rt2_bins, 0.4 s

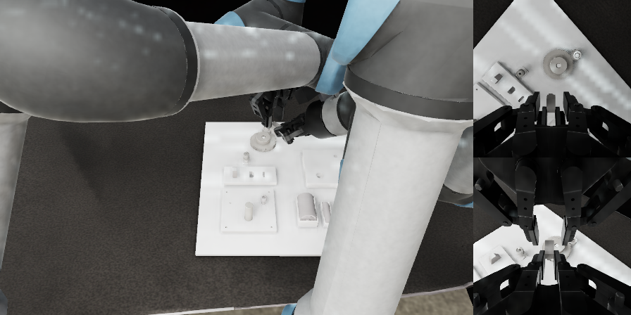R 552 -145 105, 55 48 -68, 66 -75 0, 12. L 578 -122 121, 1 0 -100, 66 -75 1, 31. Camera -117 6 717, 69 -5 -72, -7 -100 0

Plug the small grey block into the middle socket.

0 128 128 128 128 128 128 255 128 128 125 128 128 128 162
